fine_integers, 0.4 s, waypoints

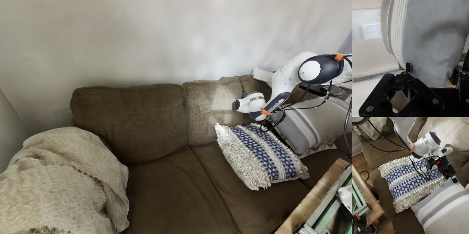R 528 -444 397, -33 -91 -23, 19 17 -97, 65. Camera 148 672 937, 69 -45 -57, -51 -86 6
52767,-44368,39708,-5463,-22917,18557,6459

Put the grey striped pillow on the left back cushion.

51083,-45469,52866,-5128,-22790,18394,2010
